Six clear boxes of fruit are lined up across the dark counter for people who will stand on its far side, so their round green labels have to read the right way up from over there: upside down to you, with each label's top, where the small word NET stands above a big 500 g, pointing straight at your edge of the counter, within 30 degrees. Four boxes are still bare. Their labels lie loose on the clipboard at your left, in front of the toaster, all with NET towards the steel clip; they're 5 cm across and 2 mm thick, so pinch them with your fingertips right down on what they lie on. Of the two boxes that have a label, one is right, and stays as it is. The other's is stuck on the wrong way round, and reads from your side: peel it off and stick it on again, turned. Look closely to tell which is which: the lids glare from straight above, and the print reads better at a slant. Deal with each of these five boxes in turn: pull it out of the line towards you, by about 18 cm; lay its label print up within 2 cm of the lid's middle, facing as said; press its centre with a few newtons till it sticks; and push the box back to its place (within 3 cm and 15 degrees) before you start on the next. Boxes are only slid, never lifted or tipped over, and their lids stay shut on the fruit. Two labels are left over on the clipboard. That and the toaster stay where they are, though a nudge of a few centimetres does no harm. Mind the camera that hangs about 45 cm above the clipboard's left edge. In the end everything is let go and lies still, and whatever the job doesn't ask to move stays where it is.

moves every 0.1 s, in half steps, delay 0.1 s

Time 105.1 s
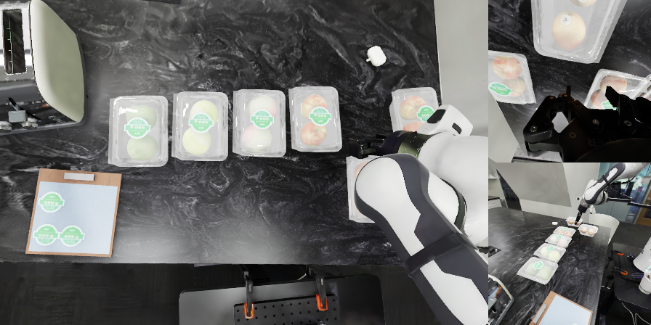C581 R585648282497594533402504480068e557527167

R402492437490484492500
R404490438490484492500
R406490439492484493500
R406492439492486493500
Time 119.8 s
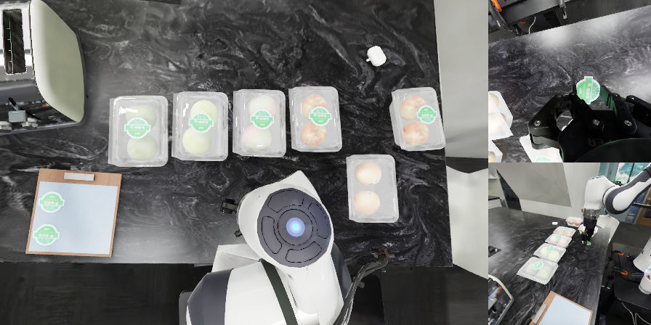C581 R520648241501600498403502526049e544521143

R584490521506538502490
R585492524506538502490
R587492524506538500490
R589492525506538500490
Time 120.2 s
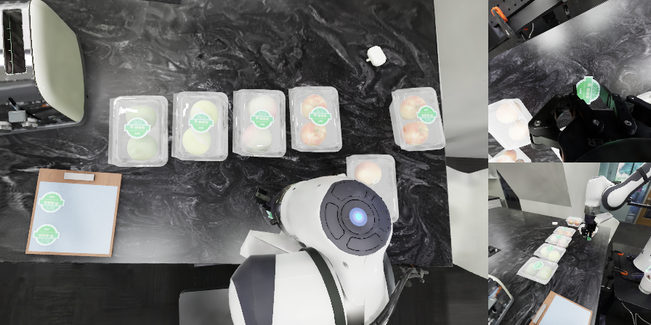C581 R534648243500600498411501545049e546521143

R591492526506536500490
R590492528507536498490
R592494528507536498490
R593494531505536498490
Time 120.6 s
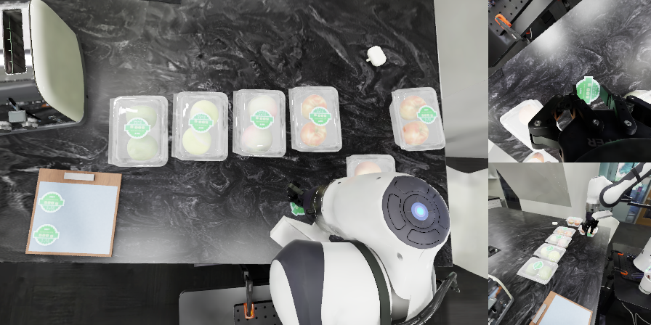C581 R548648244499600499421500562049e547521143

R594494534505536498490
R597496537503538497490
R598498541503540497490
R587500542501534496490
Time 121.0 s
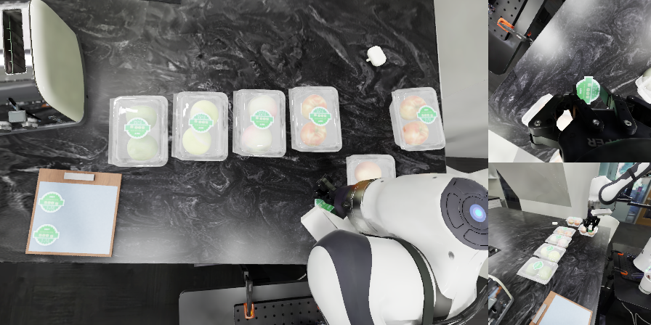C581 R562647245498600500436499576049e549521144

R588502544501540496490
R591502543501544496490
R597504543501550496490
R601506543501552496490
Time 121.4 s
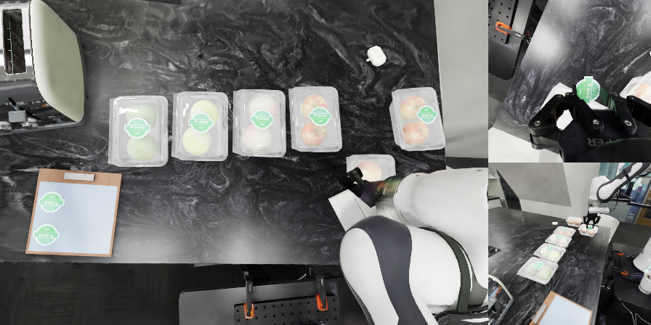C581 R575647247499600501454499589049e551522147

R575506539501536498490
R569510539501534498490
R560514538501532498490
R559514537501532498490
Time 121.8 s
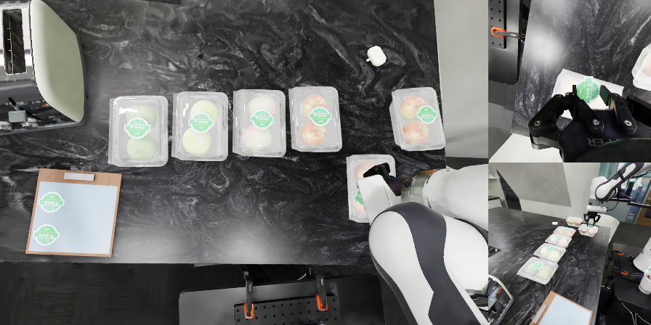C581 R586648249499600501474499597049e554523151

R547512535501524496490
R542512535501520496490
R537512533501518496490
R537512533501516496490
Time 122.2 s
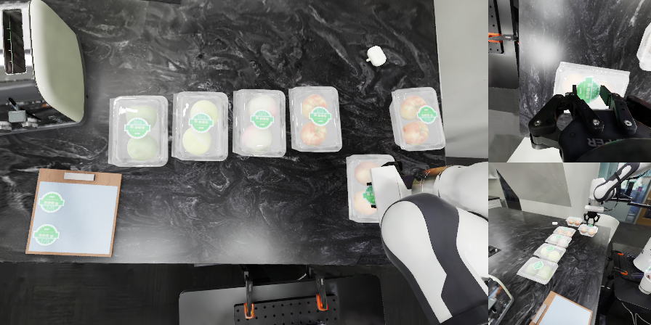C581 R592650250499600500488500599049e556523155

R535510532501514496490
R534510530501512496490
R534508530501512496490
R532508529503510497490
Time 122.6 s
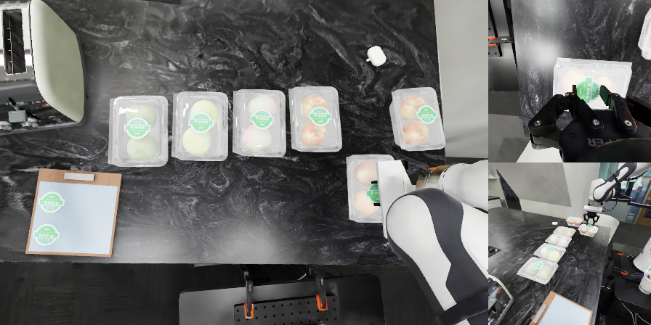C581 R595651251499600500496500600049e557524157

R532508529503510497490
R525506529503508497490
R519504529
R513502528
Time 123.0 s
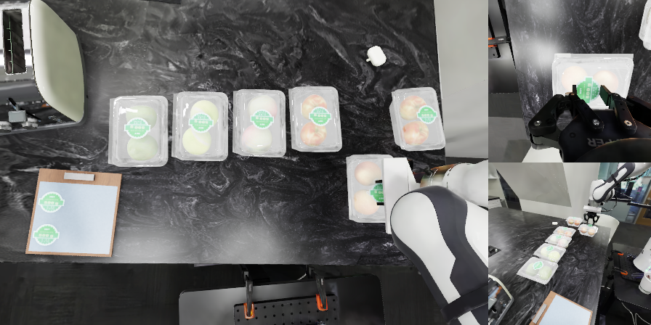C581 R598652251499600500501500600049e558525159

R511502528
R512502526
R509502523
R507502515
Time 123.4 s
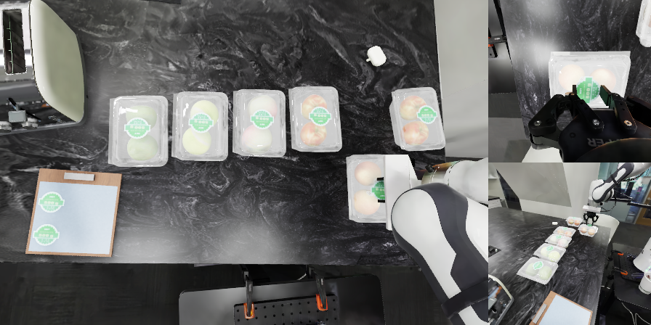C581 R599652253500600501502499600049e558525160

R503502510
hold
hold
R499498497
